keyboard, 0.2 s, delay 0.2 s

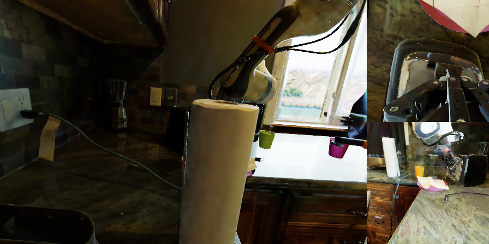R 136 216 720, -27 93 26, -67 1 -74, 0. Camera 309, 2 22 97, 100 -8 0

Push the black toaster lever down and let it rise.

> d3 r30 s4
